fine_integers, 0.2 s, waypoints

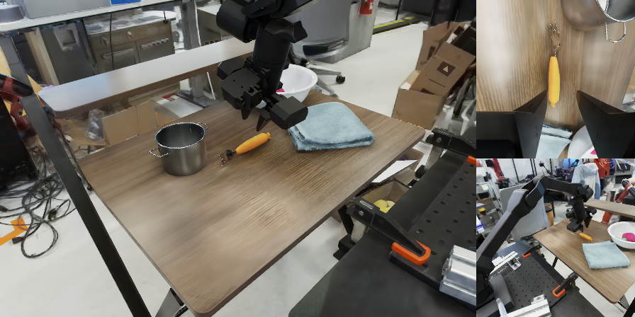R 555 81 69, 28 2 -96, 96 2 28, 37. Camera 138 465 380, 63 -52 -58, -65 -76 -3
55498,8120,6934,20486,20977,3116,3696

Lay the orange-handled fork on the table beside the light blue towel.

55844,7883,3531,20522,20941,3133,3636
